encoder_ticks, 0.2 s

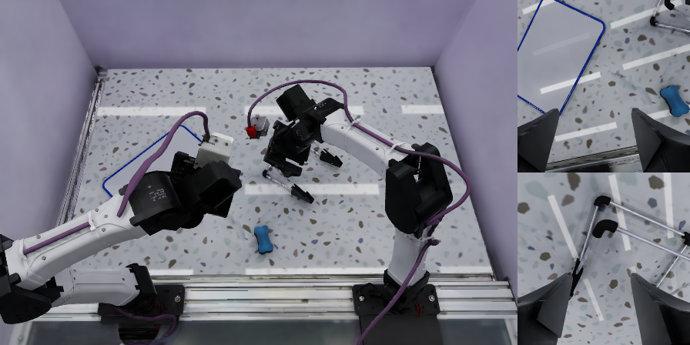R joints 35 109 88 -49 -13 -38, 329 -54 104, 14 38 -91, 96 -26 4, 65. L joints -63 63 67 -62 -40 -32, 188 141 234, 75 -7 -66, -25 -95 -18, 77. Camera -185 28 969, 49 0 -87, 0 -100 0
2441,3283,3045,1488,1898,1610,65,1330,2769,2806,1343,1597,1681,77

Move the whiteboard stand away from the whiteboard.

2377,3277,3074,1454,1936,1619,65,1265,2869,2795,1308,1529,1439,77
